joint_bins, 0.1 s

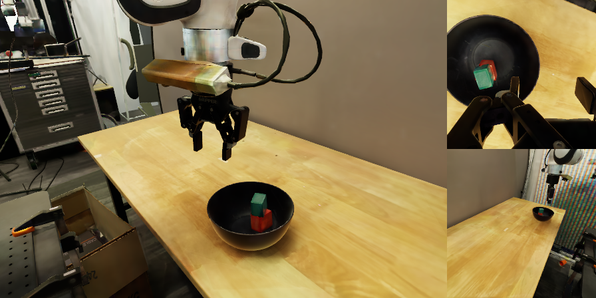R joints 1 8 -13 -130 5 134 -38, 506 -96 175, -6 4 -100, -40 91 6, 60. Camera 275 -526 409, 46 78 -43, 84 -54 -6

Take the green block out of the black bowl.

127 131 128 131 128 129 126 186
